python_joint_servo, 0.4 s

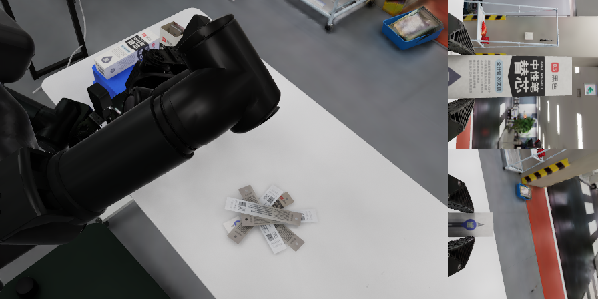R joints -130 -25 144 -142 -132 -59 -72, 498 -104 329, 85 -10 -51, -20 -97 -14, 33. L joints -18 41 -69 -107 21 -18 69, 466 107 191, 100 3 9, 3 -100 1, 55. Camera -43 -610 1064, 42 43 -80, 72 -69 1
right.servo_j([-2.272, -0.433, 2.520, -2.484, -2.312, -1.033, -1.260])
right.gripper.move(0.033)
left.servo_j([-0.314, 0.714, -1.213, -1.870, 0.365, -0.313, 1.196])
left.gripper.move(0.055)

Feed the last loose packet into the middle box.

right.servo_j([-2.472, -0.448, 2.590, -2.388, -2.204, -0.875, -1.119])
right.gripper.move(0.028)
left.servo_j([-0.355, 0.569, -1.220, -1.812, 0.439, -0.196, 1.184])
left.gripper.move(0.048)
